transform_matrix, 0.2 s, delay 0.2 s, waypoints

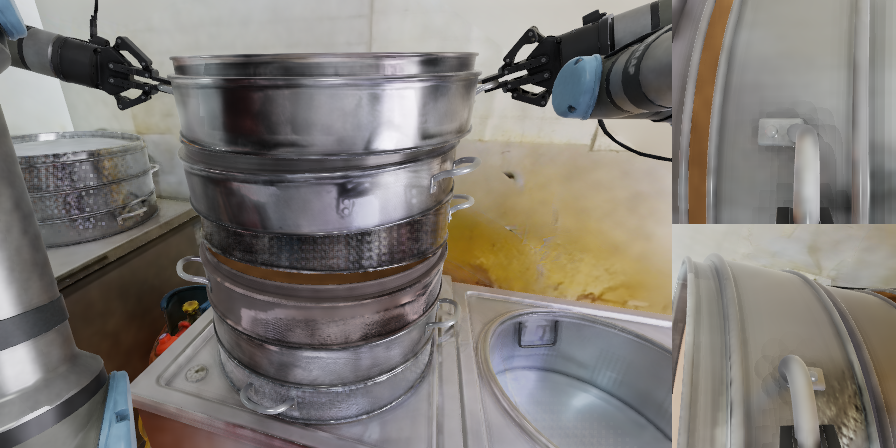R 722 -121 577, 42 85 -32, 12 -40 -91, 12. L 580 477 571, 41 -87 -26, 2 -27 96, 11. Camera 9 -24 581, 88 25 -40, 27 -96 0
right matrix: 0.897 0.124 0.424 0.722 -0.346 -0.400 0.848 -0.121 0.275 -0.908 -0.316 0.577; gripper: 0.012
left matrix: 0.911 0.017 0.413 0.580 0.401 -0.274 -0.874 0.477 0.098 0.962 -0.256 0.571; gripper: 0.011

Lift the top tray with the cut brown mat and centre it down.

right matrix: 0.897 0.123 0.425 0.722 -0.346 -0.404 0.847 -0.120 0.276 -0.906 -0.320 0.584; gripper: 0.000
left matrix: 0.910 0.013 0.414 0.580 0.404 -0.249 -0.880 0.479 0.092 0.968 -0.232 0.565; gripper: 0.000
